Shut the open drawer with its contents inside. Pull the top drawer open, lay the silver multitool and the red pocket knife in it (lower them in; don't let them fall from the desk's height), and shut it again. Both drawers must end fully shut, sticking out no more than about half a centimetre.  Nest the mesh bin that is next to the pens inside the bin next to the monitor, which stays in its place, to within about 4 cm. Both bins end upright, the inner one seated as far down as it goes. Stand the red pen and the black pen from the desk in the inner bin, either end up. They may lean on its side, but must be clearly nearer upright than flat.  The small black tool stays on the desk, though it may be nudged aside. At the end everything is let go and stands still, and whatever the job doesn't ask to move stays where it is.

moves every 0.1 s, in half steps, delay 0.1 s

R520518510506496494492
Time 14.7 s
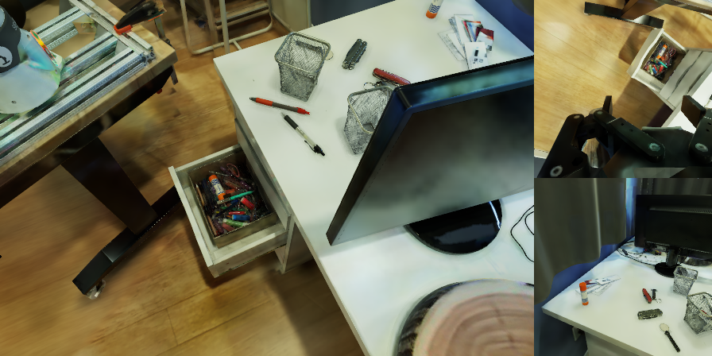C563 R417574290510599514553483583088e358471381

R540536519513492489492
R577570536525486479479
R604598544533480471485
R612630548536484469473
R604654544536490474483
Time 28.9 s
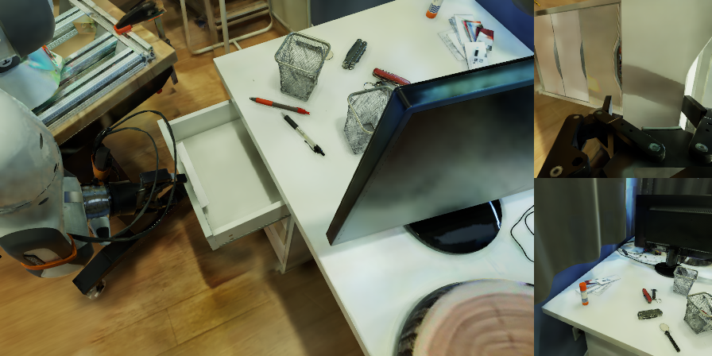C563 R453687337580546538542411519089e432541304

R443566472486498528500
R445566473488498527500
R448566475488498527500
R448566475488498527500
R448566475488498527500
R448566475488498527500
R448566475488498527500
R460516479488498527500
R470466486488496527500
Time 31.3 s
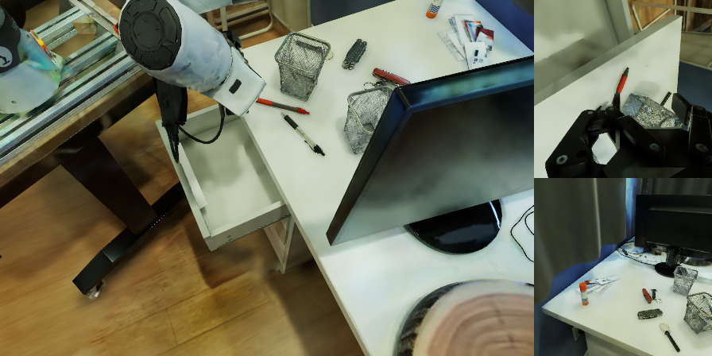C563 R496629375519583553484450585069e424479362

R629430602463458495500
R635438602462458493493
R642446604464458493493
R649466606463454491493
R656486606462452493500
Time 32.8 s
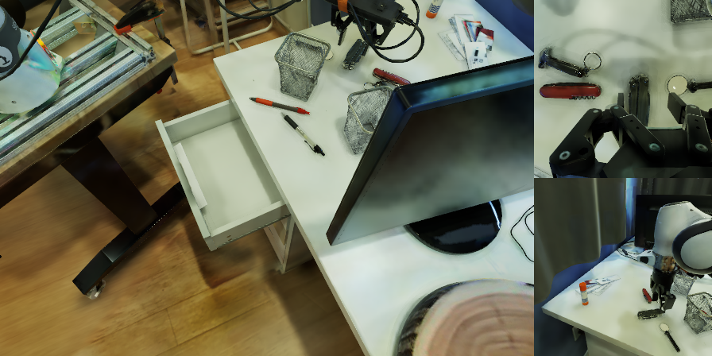C563 R553649409499600498415500552060e455519389

R522492529503494497500
R517482526503494497500
R512482525
R508486525
R503490522
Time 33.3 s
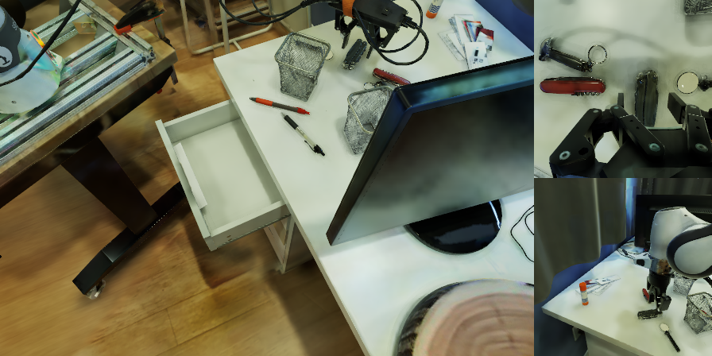C563 R556649410500600499414501551060e456522389

R500494519
R497498511
R497500505
hold
hold
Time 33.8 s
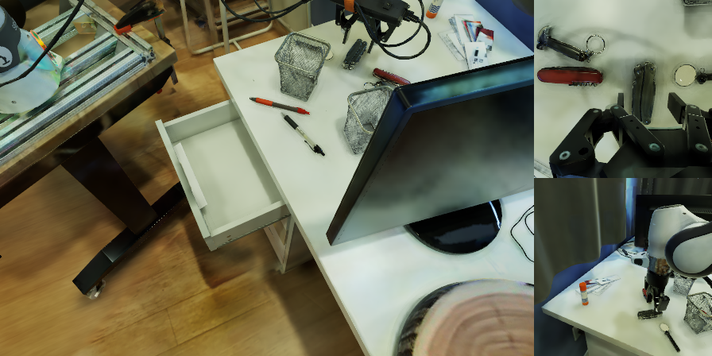C563 R556648413500600499413501549060e456523390

hold
R503514503
R509528508
R511540507
R511550509
R511546507
R511538507
R513524506
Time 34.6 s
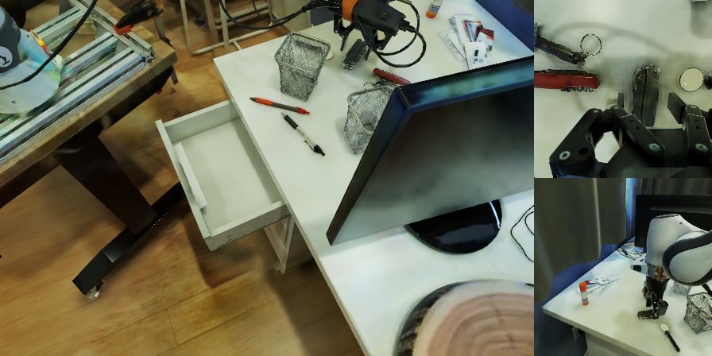C563 R556655413499600499413500549060e457527390

R513512506
R513504506
R511502507
R510502505504502499460
R508504506504502499460
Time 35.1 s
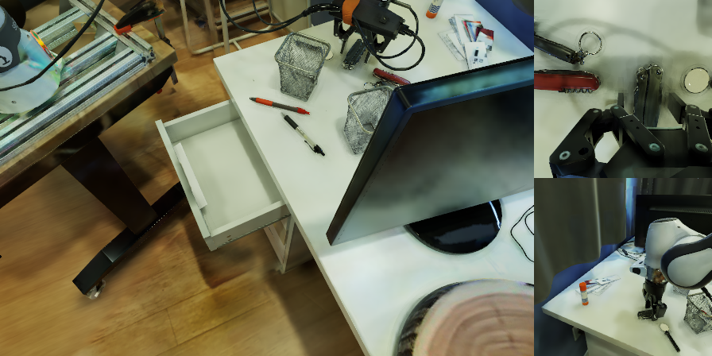C563 R556656413499600499413500549057e458529390

R506504504502502499460
R505504503502502499460
R503504503502502499463
R503502501502502499468
R500502500502500499468
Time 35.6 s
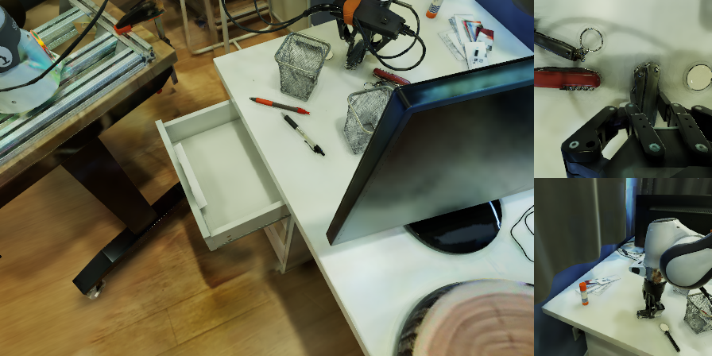C563 R557656414500600500413500549032e458530390

R500502500500500500468
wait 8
R500476500
R500448500
R496404499
R491360499496500499490
R462322491482504502490
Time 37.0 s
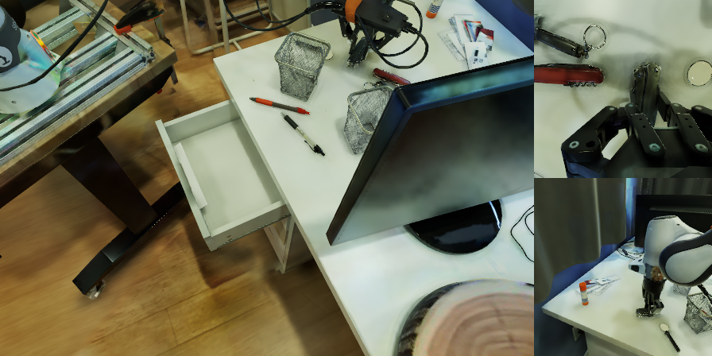C563 R559651414501600501413501550032e456525391

R431302482467508502490
R384322451462508506490
R350350424464508507490
R322392391472508511490
R308422364480506511490
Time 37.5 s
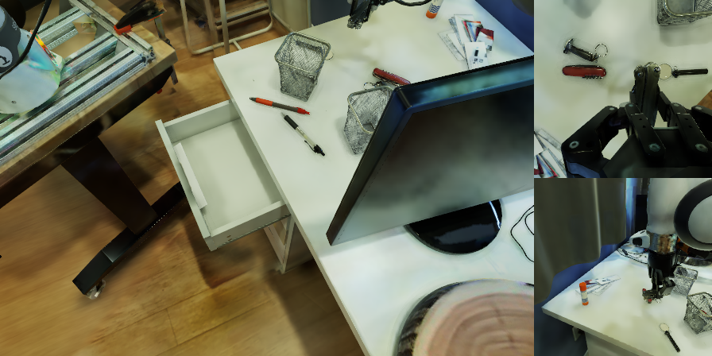C563 R548625411499599485413507550032e446506393

R302442353487504512490
R305452355493502511490
R307460362499500509490
R309464370502496508490
R312470371504494507490
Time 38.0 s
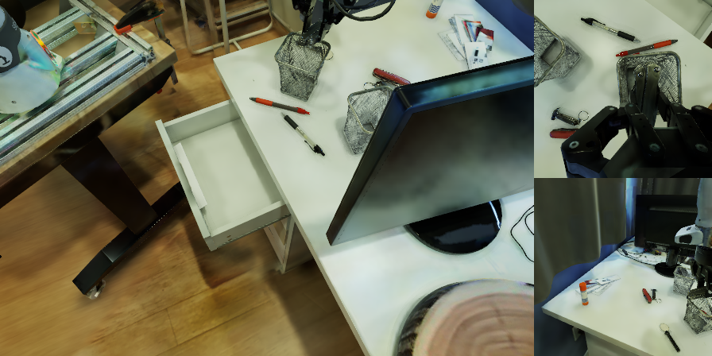C563 R519621386489597480414502552032e432487385

R315476374506494506490
R319488379508494506490
R320498383510494505490
R328524395513494500490
R335548406515494495490
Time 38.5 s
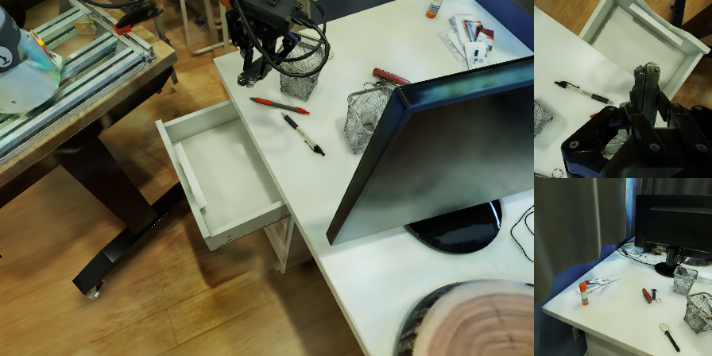C563 R490624363483597483414494550032e422477375

R365588438517496488490
R393620467520498483490
R430644499519500481490
R459662517519502479490e636594459
R479666521515502482490e649620446
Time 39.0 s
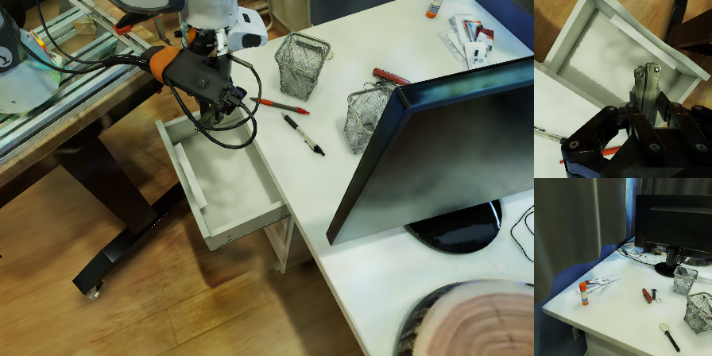C563 R473646356493600494413497549032e428483369

R489666518514502485490
R497652509509502489490
R506640504504502492490
R509618501
R511598503
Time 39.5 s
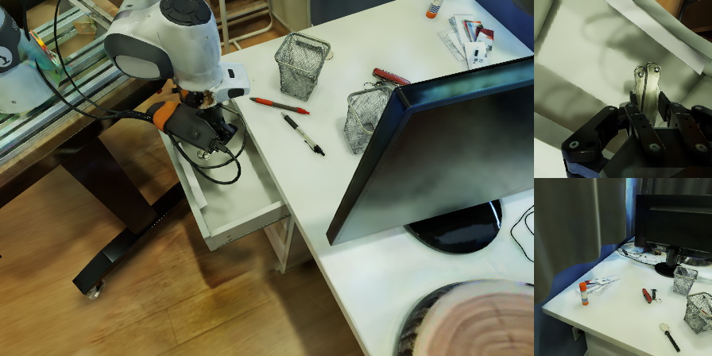C563 R470675359498600500413499550032e450505362

R511574501
R512556498
R510538497
R510526497
R507516496
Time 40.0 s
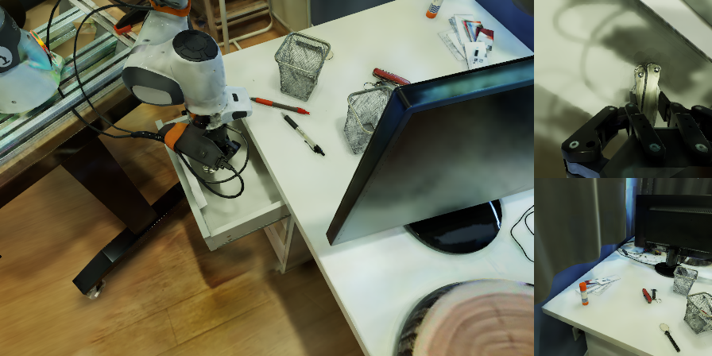C563 R471688359498600500413499550032e458519361

R505510496
R503502497
R503494497
R503488497501498497516
R501486497501498497516
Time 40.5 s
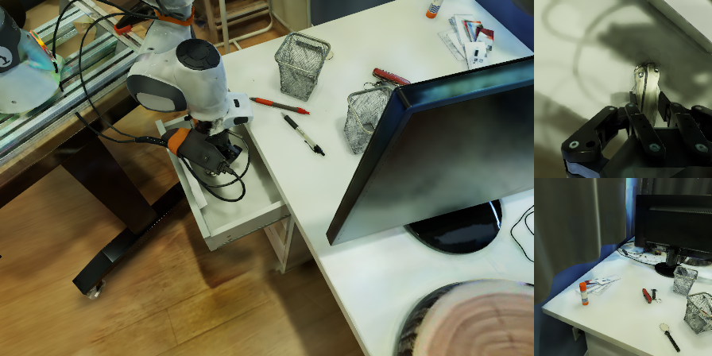C563 R471691359499600500413499550032e459523360

R501486497501498497516
R499486498501500497509
R499486496
R496488499
R494488500e496488508
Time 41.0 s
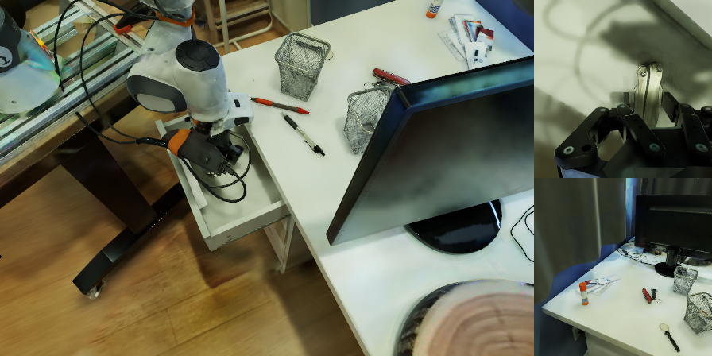C563 R472691358500600500413500550048e459523359

R494488502
R496490499
R496492495
R499494498
hold
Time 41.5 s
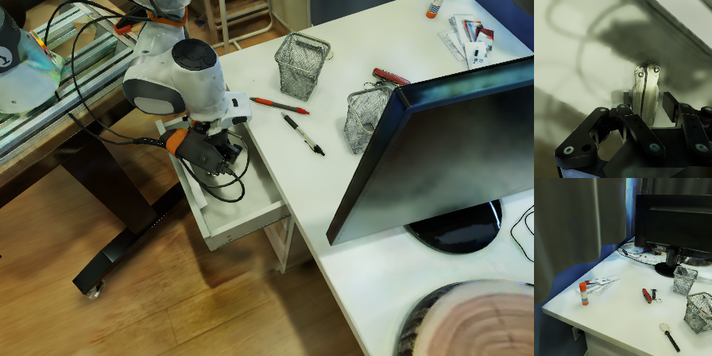C563 R471690359500600501413500550048e459522359

hold
hold
R499504498
R499504496
R499504498
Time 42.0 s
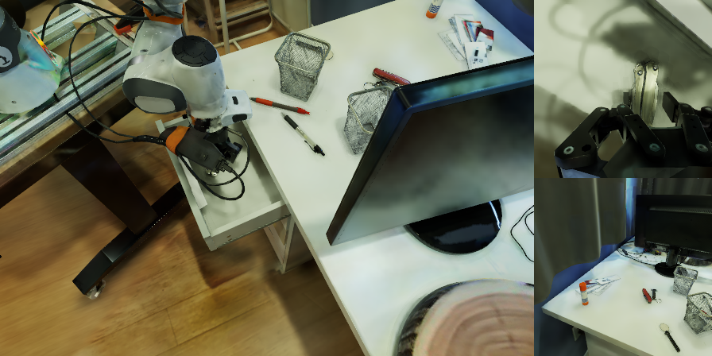C563 R471689359500600500413500550048e459521361

hold
hold
hold
hold
hold
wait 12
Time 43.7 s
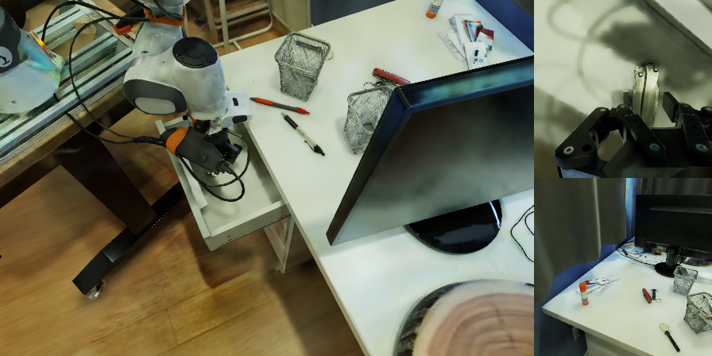C563 R471690359500600501413500550048e458520360

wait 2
R499474498
R499450498
R504400501
R508354504500502500500
R520316510504508499500
R528294516506514498500
R533288519508520498500
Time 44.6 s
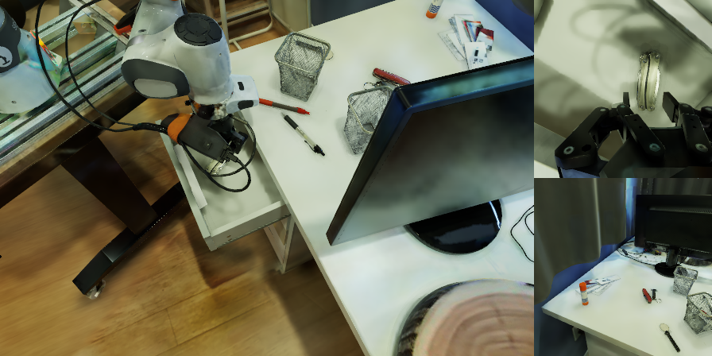C563 R478672360501600502414500552048e449505360

R533288519510524497500
R538298521509528495500
R545308523507534496500
R565332534507544496495
R586352546507552496495
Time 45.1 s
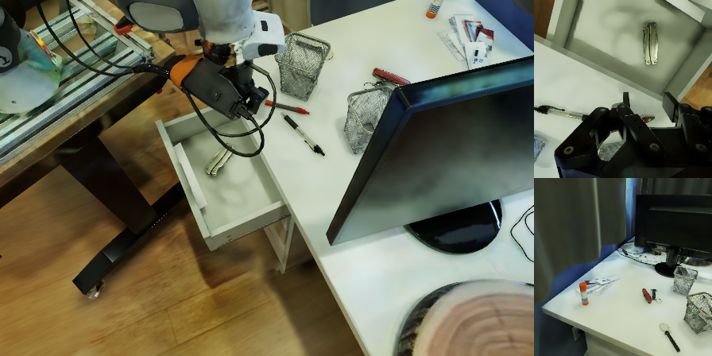C563 R490638363505600507424499565046e427481358

R614388560509562495495
R635416568509570495500
R652452575510576497500
R660480575510580497500
R670508572508582499500
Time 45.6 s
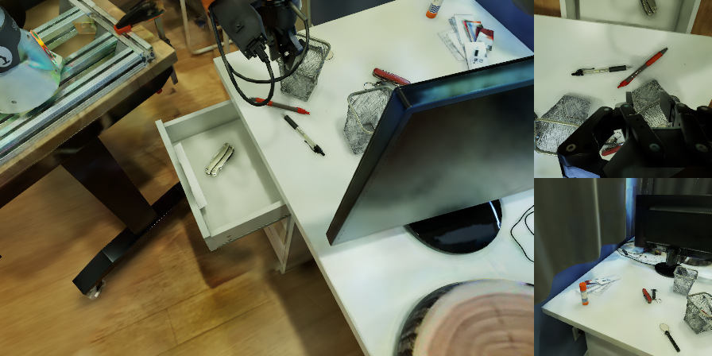C563 R515619374513599508457498590041e423478365

R675530568506582500500
R678544565504580501500
R682550564502580499500
R684556563499578498500
R685558561497576497500
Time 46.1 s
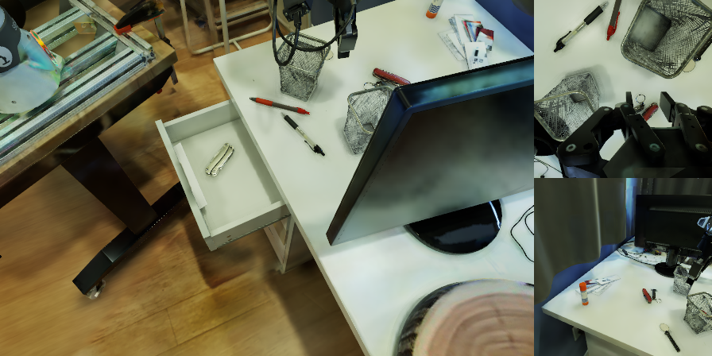C563 R545623384517598505507494600041e439492372

R683574553494570496500
R681588547489564493500
R660606533487550492500
R643618526482538491500
R605612519487524494500
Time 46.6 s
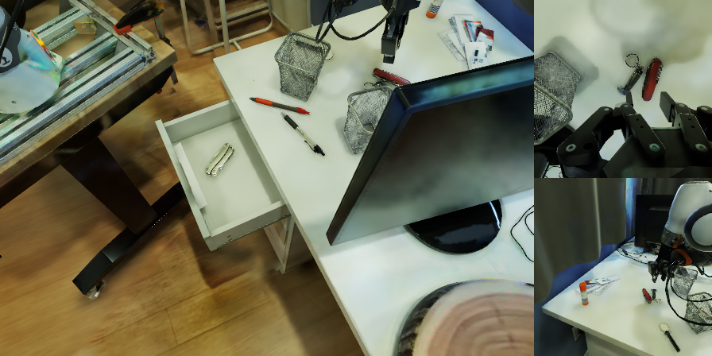C563 R572636390519598494544497590041e454515382

R576598516490512495500
R551562515494506496500
R535528516494502496500
R523506518
R515494520
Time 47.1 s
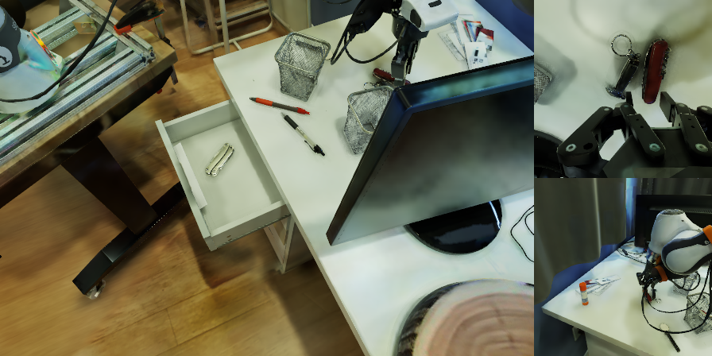C563 R580650389521597489549500587041e460535385

R509494520
R504498520
R501502516
R498504513
R498504507
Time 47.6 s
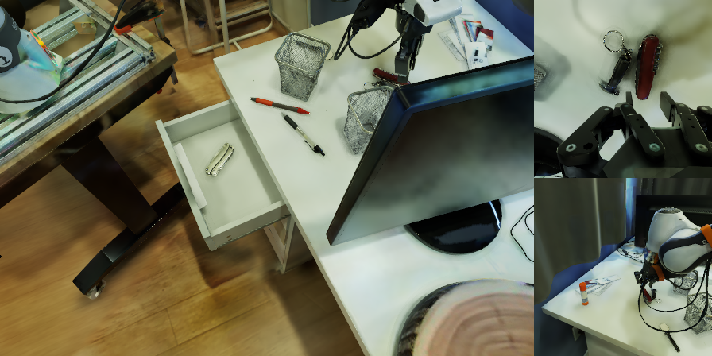C563 R581648391521597488549500587041e460536386

hold
hold
R501498496
hold
hold
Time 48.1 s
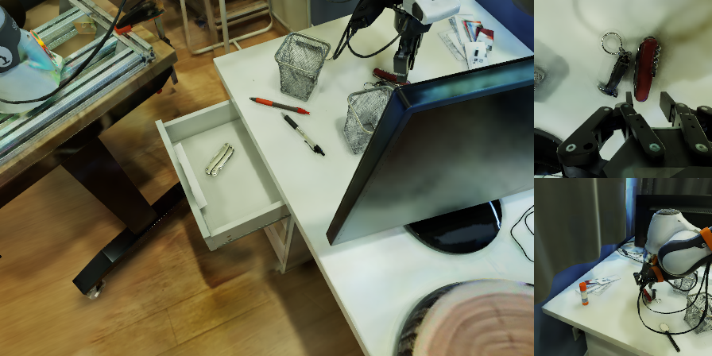C563 R581649391521597487549501587041e460537387

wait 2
R503514501503502501500
R505524503503504501500
R509532501504506501500
R509530503504506501500
R509528503
R510526505
